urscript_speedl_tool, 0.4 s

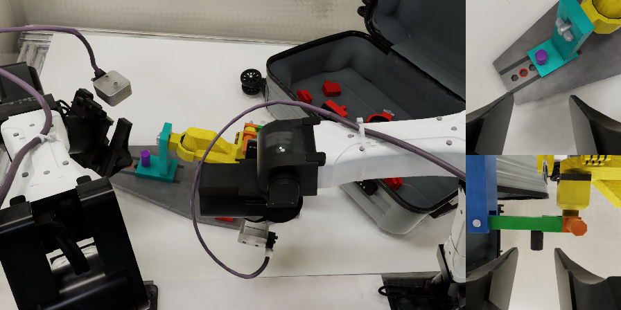R 135 507 449, 12 65 75, -99 3 13, 40. L -134 580 481, 54 55 64, 78 -5 -62, 59. Camera 710, 10 76 64, 99 -13 0

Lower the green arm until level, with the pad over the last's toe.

halt
